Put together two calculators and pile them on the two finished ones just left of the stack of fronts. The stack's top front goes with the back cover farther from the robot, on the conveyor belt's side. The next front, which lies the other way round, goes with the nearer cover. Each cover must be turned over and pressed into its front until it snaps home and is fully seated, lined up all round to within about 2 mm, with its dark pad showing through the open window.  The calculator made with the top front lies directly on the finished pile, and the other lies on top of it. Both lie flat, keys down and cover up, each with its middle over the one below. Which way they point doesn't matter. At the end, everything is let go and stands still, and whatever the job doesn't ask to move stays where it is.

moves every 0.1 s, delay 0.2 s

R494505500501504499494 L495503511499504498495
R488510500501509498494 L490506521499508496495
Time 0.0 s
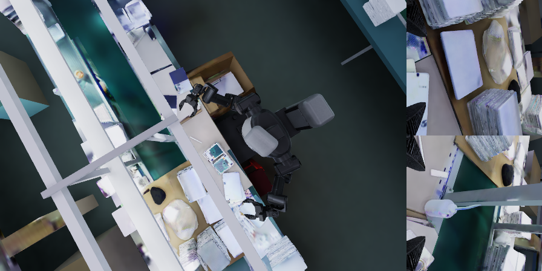C587 R464826307451556433419500559093e569820329 L580829121421559486484502599092e661817202

R479517497501514496483e496500499 L481511539498515493486
R472523496502519494485e491499498 L475514551496519491488
R470527495504520493475 L471517559496522490480e518489487
R467527493503521493482 L471517561497523490485e514488478
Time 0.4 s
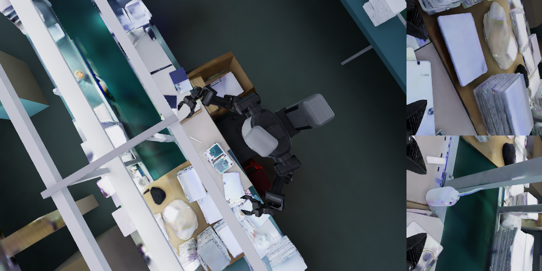C587 R457831308442560445432502573082e567820327 L575832132424565496499505600084e664815201

R466526491502522494474 L472518561497523489480
R465527491502523494482e471496464 L471518561497523489486
R466527491502523493474e468492461 L470516562497524490480
R466526493503522493482 L471516562496523490485
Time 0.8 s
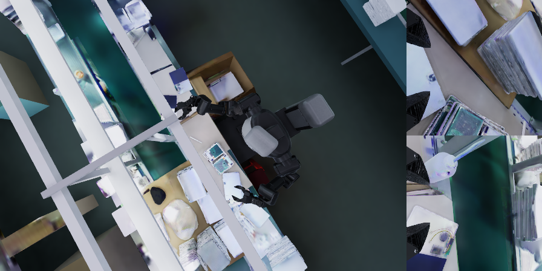C587 R443844309434569470461502592054e559820316 L563839155436576515530507595062e667811192

R470525491501518495480 L472516561496523490480
R476526492500515496487 L472516562497524490486
R487528499500510496490 L475515552497520491483
R494528498500504498495 L478513544497517492489
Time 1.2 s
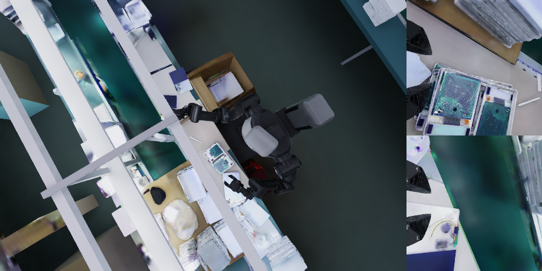C587 R430855307434575494491500600028e548816304 L551846180455585529560505580040e657808177

R498523500 L484509531497512494490
R503519501 L489506522498508496494
R502510502 L495503511499504498500e487495493
R502504501 L498501503e496496494
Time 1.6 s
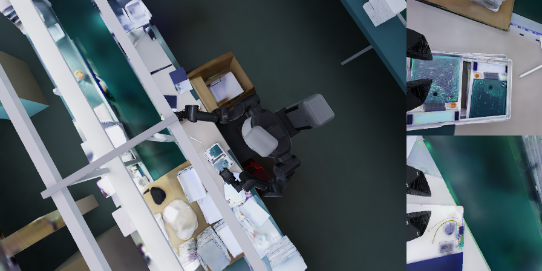C587 R427865306435576498497500600021e546815303 L544850195471590533576500566026e640807170

L499500497
hold
hold
hold
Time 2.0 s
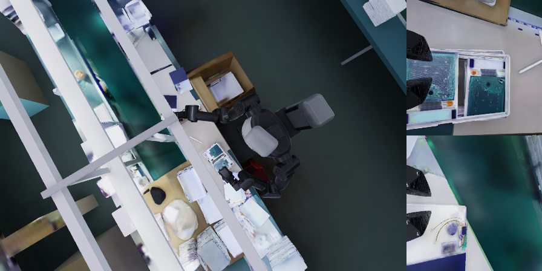C587 R427866307436576498497500600021e547816303 L543851197472590534577500564024e636806169

R500509502500502500500 L490504504
R500518503499503500500 L479509508
R503523503 L468513514
R503521504500502499500 L461515516
R502517502 L465514515
R502515500 L472513511
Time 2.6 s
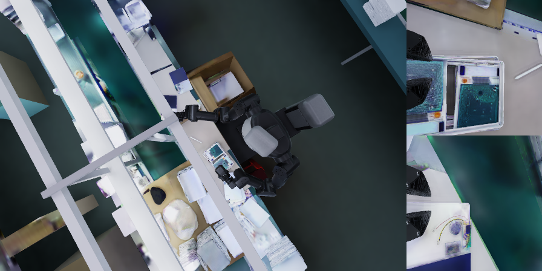C587 R427872308435576500500500600021e548816304 L533855200472590533577500564024e629808172

R501509500e500502515 L485514506
R502504500e500502518 L494516504
R501501504 L499510502
L500503501
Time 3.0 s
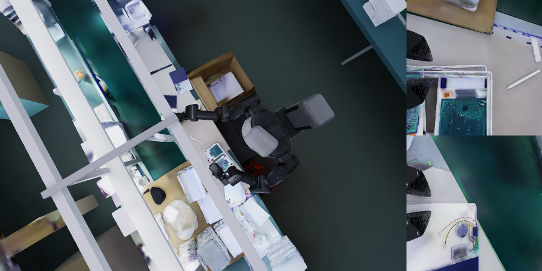C587 R427877307435576500502501600021e548817307 L524860204472590533577501564024e620810176

hold
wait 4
L500502500
R500501500 L500504500501500501500
R499501499 L501505500
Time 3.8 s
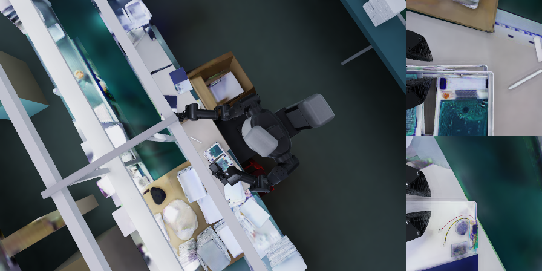C587 R427877308435576501501500600021e548817309 L524862204472590533577500564024e620810177

R499501499e498500512 L501506500
R499501499e498500515 L501505500
R500502503 L501505501
R501503500 L500503501
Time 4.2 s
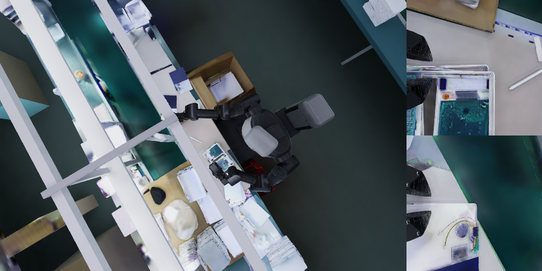C587 R427877307435576500501501600021e548817311 L524864204471590534577500564024e621811178

R500503500
R500503500e498499511
R500504500e498499514
R500504503
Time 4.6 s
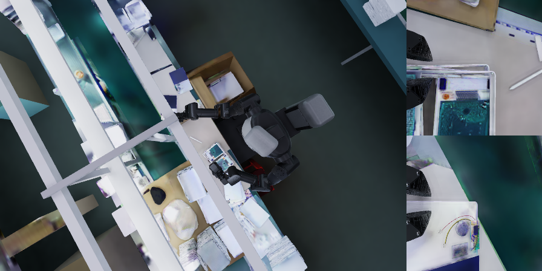C587 R427878308435576500501501600021e548817313 L524865205472590534577500564024e621811178

R501504500
R500504500
R500504500e498498510
R500500500
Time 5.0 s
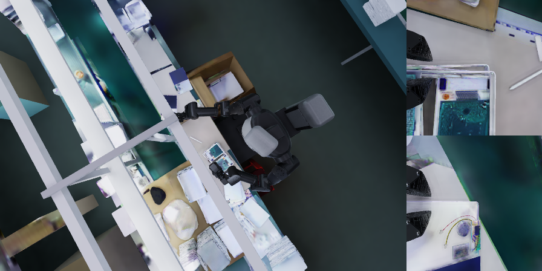C587 R427879308435576501501500600021e548817317 L524865205472590534577500564024e621811178

R500500500500500500500
hold
hold
R500501499500500500479 L500500500500500500477
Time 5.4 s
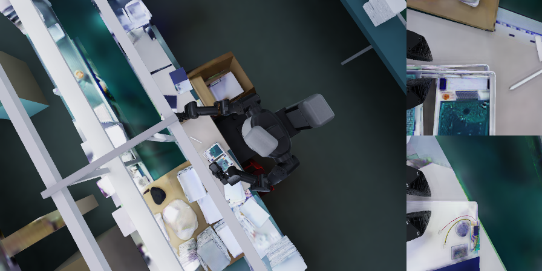C587 R426879308435576500501500600021e548817319 L524865205472590534577500564024e621811178

R500501499500500500479 L500500500500500500477
R501500499500500500487 L500500500500500500485
R501500499500500500492
R500500499500500500492
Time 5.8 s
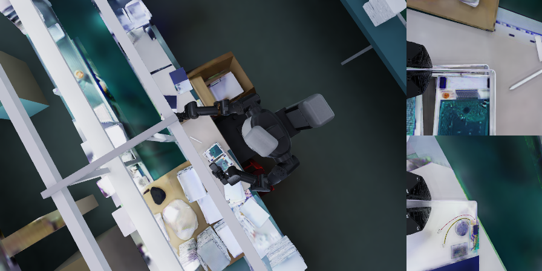C587 R426879308435576501502500600008e548817319 L524865205472590534577500564001e621811178

R500500500500500500492e499499507
Re499499507
R500501502
hold
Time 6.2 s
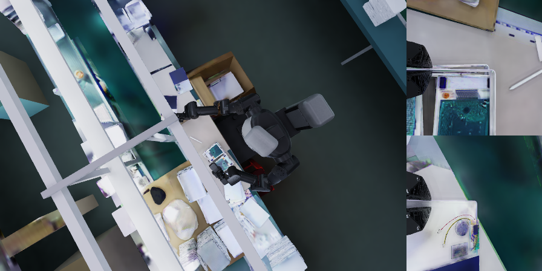C587 R426879307435576500501501600008e548817320 L524865205472590534577500564001e621811178

hold
hold
R500489501 L500493500
R500478501 L500486500
R503464498501498504492 L503483492500501501499
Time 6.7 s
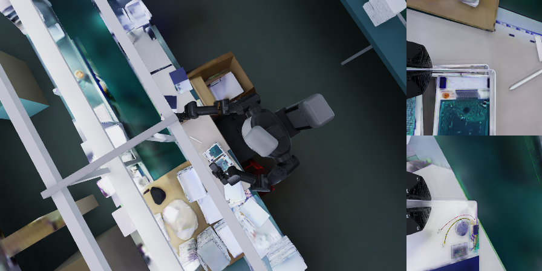C587 R427879307435576500501501600008e548817320 L524865205472590534577500564001e621811178

R507456496502496507492 L507485484500502501499
R527460488505491515492 L514491470499503500499
R543464481508486521492e572507546 L518497463499505500499
R558475475511482521492e579495559 L521500457500505500499
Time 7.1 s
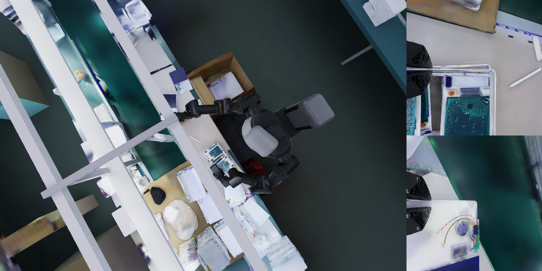C587 R429864306429571500497497600008e554817324 L526859201473589535579500562001e623809174

R558475478512482522492 L523501455500504500499
R559477474512481523492 L524501453499504500499
R558480471513480524492 L524501454499504500499
R554486468513479525492e528468543 L523501453499504500499
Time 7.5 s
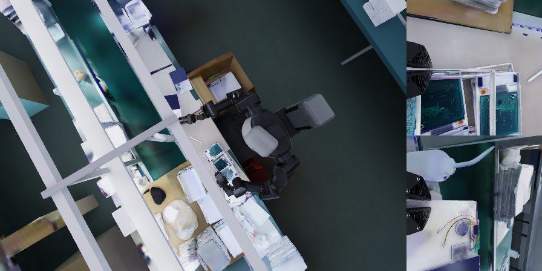C587 R448849298410542490479478595008e581815343 L535859185475589538584500555001e633804167

R548490468513479525492e510475533 L523501454499504500499
R539495469514479525492 L524501454500504499499
R532496469514480526492 L524501454500505499499
R524498468513480527492 L521501457499504500499
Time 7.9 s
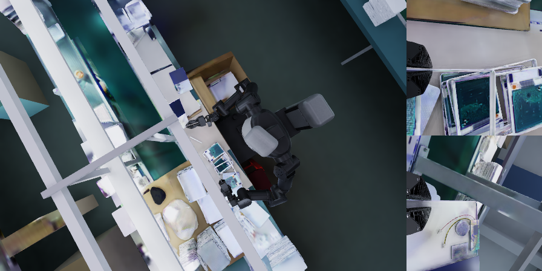C587 R470839283408504462466446577008e590805359 L545860166479589540588500547001e642798160

R519498466512480528492 L520500461499503500499
R513498467513480528492 L516505470500503499499
R511498466513480528492 L512510475
R510496467512480529492 L506516486
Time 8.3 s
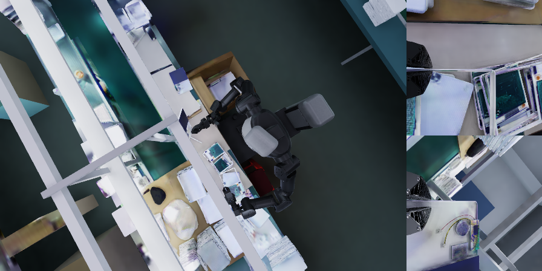C587 R480838271424481438473422557008e579805361 L553860153481589541591500542001e645793157

R511495466512480529492 L503521494
R510495467511481528492 L501519499
R510494468511481527492 L501514500
R508494473509484522493 L500509500
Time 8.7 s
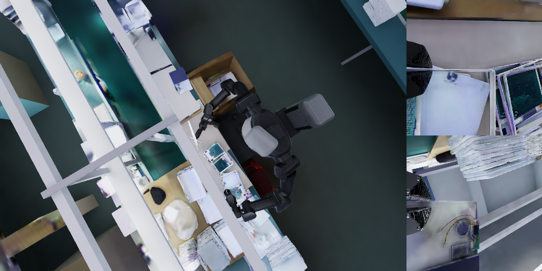C587 R487838257458470415497406535008e561806358 L555867148482589541591500541001e644793157

R506492477507487518493 L499507500
R505494484504490513493 L499506500
R502494490502493509493 L499506500
R500496495501497504493 L500503500
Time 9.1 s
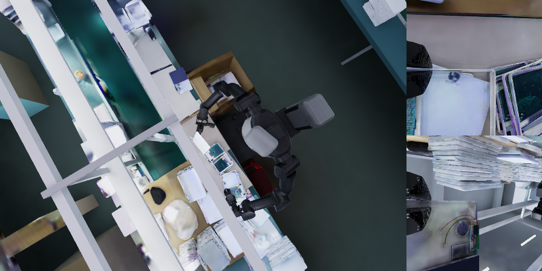C587 R491838246487474404519405524008e549804354 L555871148482589541591499541001e643795158

R500495498
R500497500
R500497500
R499497501
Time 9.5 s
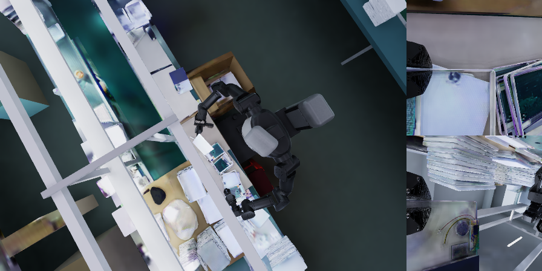C587 R491837244493475403524406523008e546804353 L555872148482589541591499541001e643795158

R499497501
R500498500
hold
hold
hold
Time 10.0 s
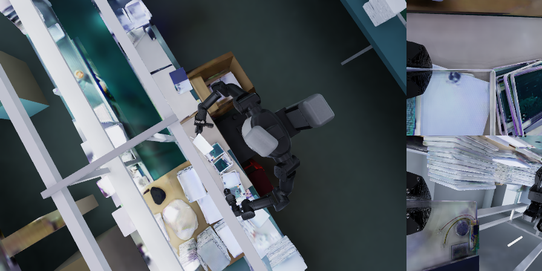C587 R491837244493475404524406523008e546804353 L555872148482589541591499541001e643795158

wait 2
L499500500500501500514
L499500500500501500510
L500501500500500500517
L501502501500500500511
L501490500500500500511
L500478500500500500506
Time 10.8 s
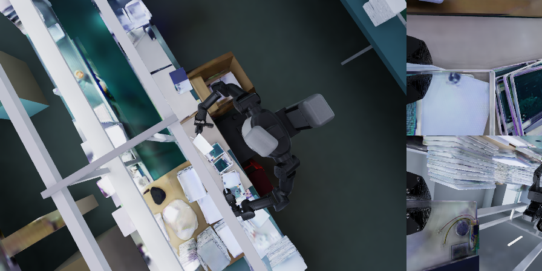C587 R491837244493474404524406523008e546804353 L555872147482589541591500541015e643795158

L495466511502498505508
L492460523505497510506
L491461537509496515506
L489464546511494518500
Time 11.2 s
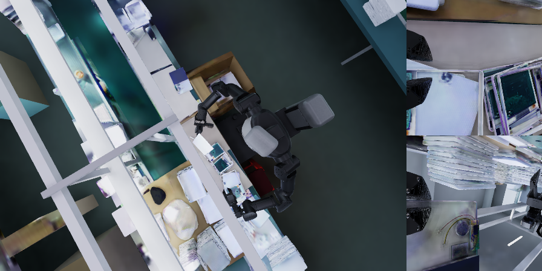C587 R491837244493474404524406523008e546804353 L554862151477587543590503543025e648793158

L490467551512493518505
L489466552512493518500
L489465552512493518505
L488465552513493519500
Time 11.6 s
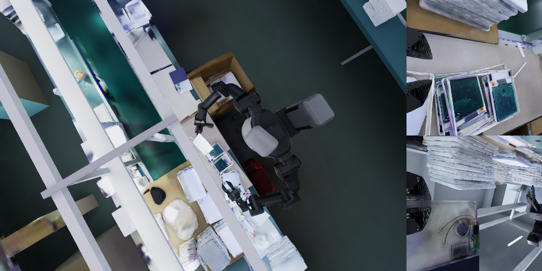C587 R491837244493474404524406523008e546804353 L548847170452570552583518553030e661794164

L488465552513493519505e521524547
L488465552513493519500e518524551
L487463552513492520505
L488464552513492519500
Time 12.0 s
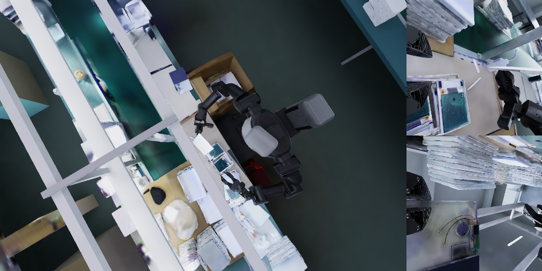C587 R491837244493474404524406523008e546804353 L542833191430544556570529565035e670802179

L489465554513493519505
L489465553513494519500
L491471546512495516505
L492475539511496513500
